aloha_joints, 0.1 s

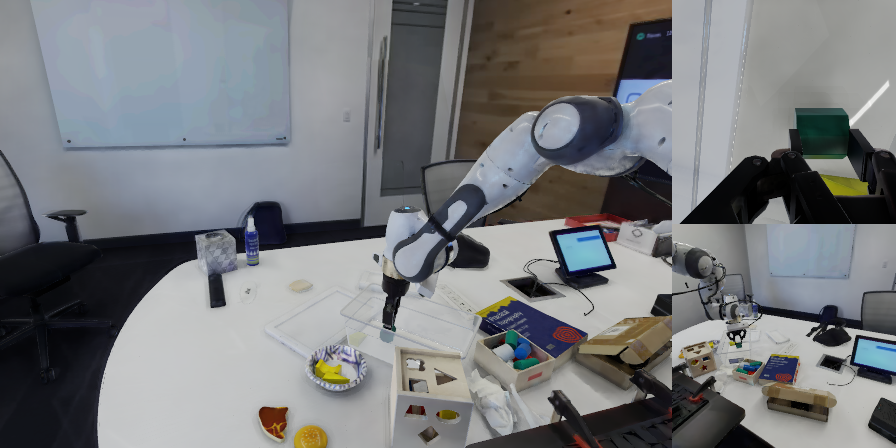R joints 3 62 14 -90 -24 151 -23, 642 200 56, 3 4 -100, -79 61 0, 39. Camera -157 618 681, 89 -28 -35, -29 -96 3
[0.056, 1.085, 0.241, -1.563, -0.417, 2.643, -0.403, 0.44]

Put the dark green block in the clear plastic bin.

[0.057, 1.103, 0.242, -1.542, -0.419, 2.632, -0.405, 0.00]
